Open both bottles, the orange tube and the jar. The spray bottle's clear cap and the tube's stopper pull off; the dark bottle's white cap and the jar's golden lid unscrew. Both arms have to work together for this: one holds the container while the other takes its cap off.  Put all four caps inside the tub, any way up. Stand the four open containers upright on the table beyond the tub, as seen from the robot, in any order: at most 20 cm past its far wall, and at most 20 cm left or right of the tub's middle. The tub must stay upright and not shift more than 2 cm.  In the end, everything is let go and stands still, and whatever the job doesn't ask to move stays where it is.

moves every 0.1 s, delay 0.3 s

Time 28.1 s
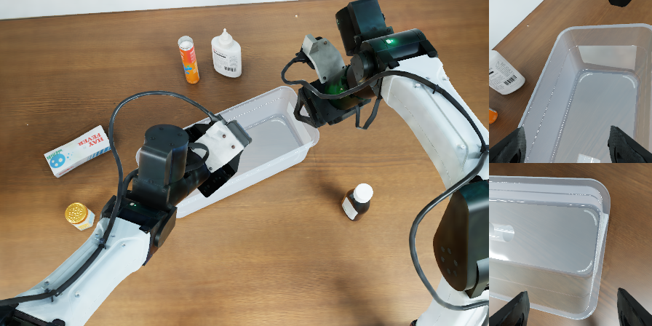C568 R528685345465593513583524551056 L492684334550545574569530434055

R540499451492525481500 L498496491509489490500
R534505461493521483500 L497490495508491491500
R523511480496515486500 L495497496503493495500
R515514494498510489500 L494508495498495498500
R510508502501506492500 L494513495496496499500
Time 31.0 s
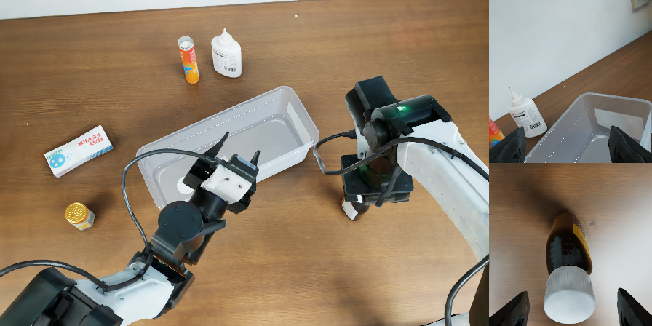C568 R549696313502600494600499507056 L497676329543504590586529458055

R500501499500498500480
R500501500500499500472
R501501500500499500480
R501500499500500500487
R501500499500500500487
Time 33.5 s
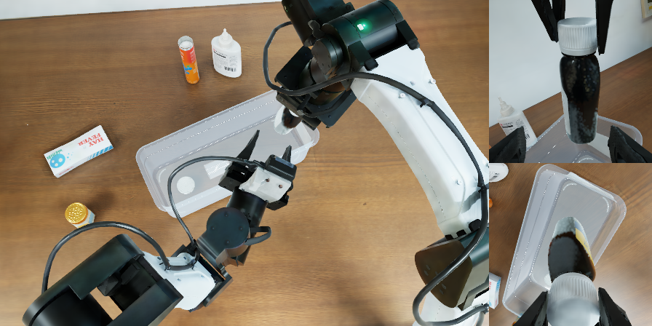C568 R518663339481597518575526439031 L509676330534497594590528468055

hold
hold
hold
hold
hold
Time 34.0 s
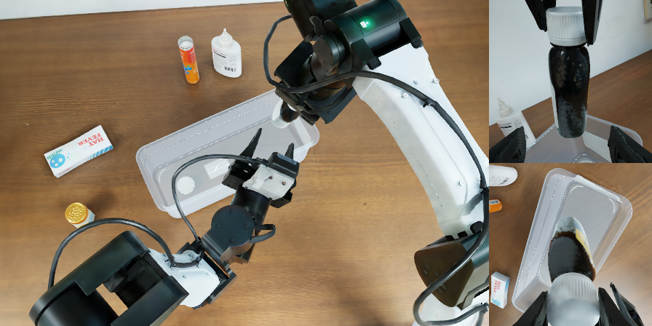C568 R517661340480596520574529439031 L510676331533497594591526469055

L500500507500499500500
L500500514500497499500
L504499524500496499500
L506499531499495499500
L506498533499495500500
L503498533500495499500
L499502524499497500491
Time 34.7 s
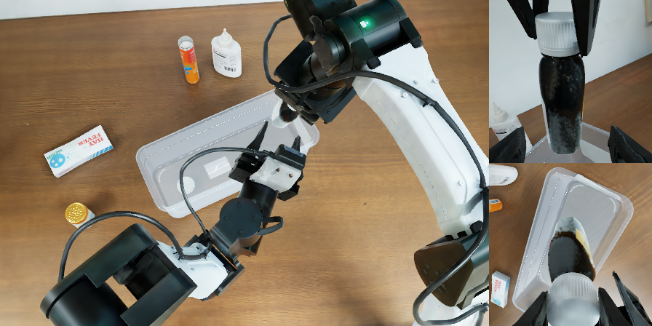C568 R517661340479596520574529439031 L513676335532496595592525469055

L497508516498498502491
L495508509498499502471
L495506507498499502475
R498499500 L496506505498500502488
R498498500 L496504504499500501488
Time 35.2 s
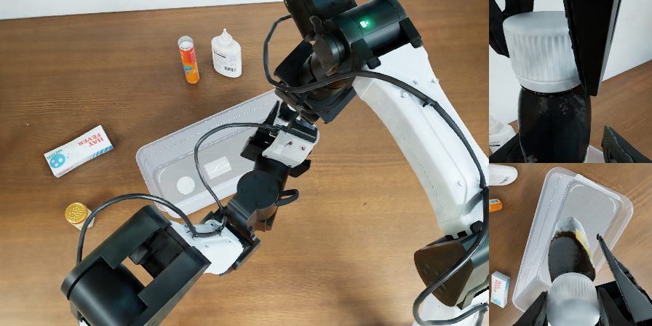C568 R517661340480596520574528438031 L516676344529497596593525473040

R498498499 L496504504499500501488
R498498499 L496504504
R498497500503484497490 L496504504
R498497500506468493490 L496504504
R498497500510451488490 L497504504
R498498498511439484490 L498505502
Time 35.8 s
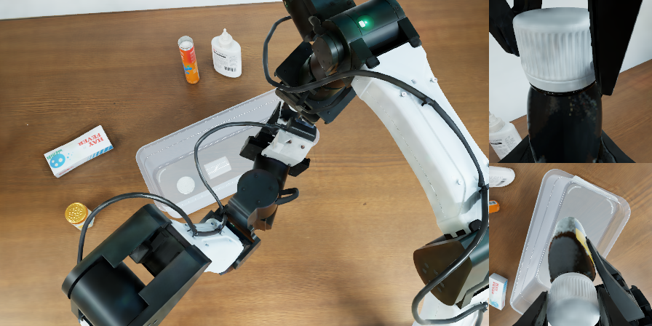C568 R518661340481596520574527439031 L516676345528498596593525474034

R499496496513431482490 L499504501
R499494496514427481490 L499503500500500500490
R499493496515425481490 L500504499
R499491495515424481490 L500505499
R499491494514425481490 L500506500
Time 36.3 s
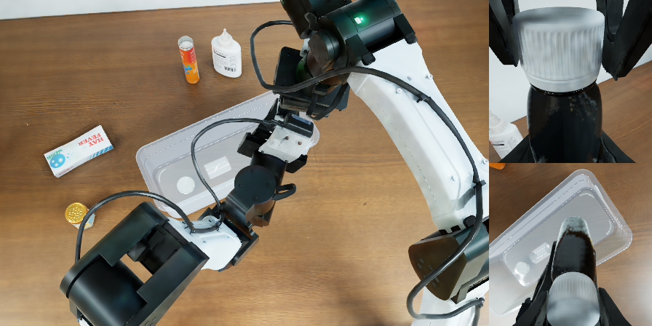C568 R517661341482596519598519494031 L515676346528498596593525474034

R498489494514426481490 L500507500
R498488494512432483490 L500507500
R498486493511439486490 L501507499500501501490
R497484492508452490490 L500508500
R500486492507463492490 L501498499
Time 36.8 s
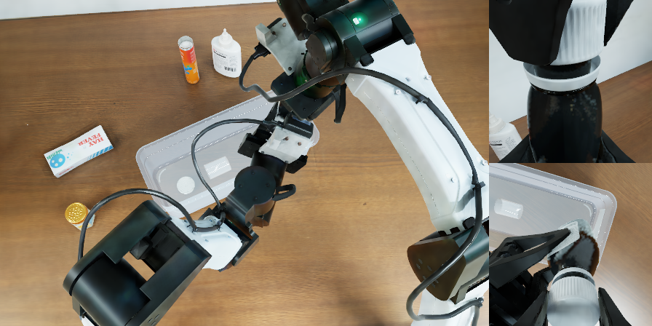C568 R519661340488597522567492573031 L515677346528497596593524473034

R503488494505477494490 L500491498503500498490
R505492494503486496490 L500488498504500498490
R505493495502493497490 L500486498504500497490
R505493496502496498490 L500486498504500497490
R505493496 L500486498504500497490
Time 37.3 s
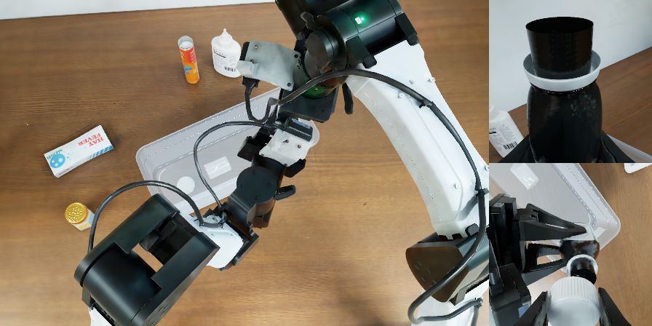C568 R518657338486597522522481596031 L515683347528502596592526472034

R505494496 L500489498503500498490
R505494496 L500491498
R505495496 L500492498
R504497498 L500493498
R503500499 L500493498
